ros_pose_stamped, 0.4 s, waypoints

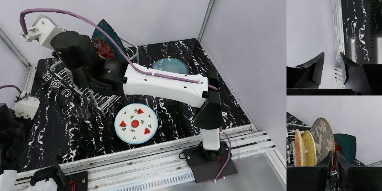R 334 115 398, 97 25 -4, 23 -79 57, 5. L 186 412 200, 72 43 -54, -7 -74 -67, 36. Camera -120 2 716, 56 -11 -82, -20 -98 0
right_pose: {position: {x: 0.3345, y: 0.1153, z: 0.3976}, orientation: {x: 0.654, y: 0.300, z: 0.684, w: 0.121}}
right_gripper: {position: 0.0048}
left_pose: {position: {x: 0.1859, y: 0.4120, z: 0.1996}, orientation: {x: -0.861, y: 0.171, z: -0.356, w: 0.321}}
left_gripper: {position: 0.0355}

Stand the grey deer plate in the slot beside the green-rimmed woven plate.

right_pose: {position: {x: 0.3204, y: 0.1160, z: 0.3966}, orientation: {x: 0.651, y: 0.299, z: 0.689, w: 0.110}}
right_gripper: {position: 0.0000}
left_pose: {position: {x: 0.1862, y: 0.4114, z: 0.1995}, orientation: {x: -0.862, y: 0.173, z: -0.354, w: 0.320}}
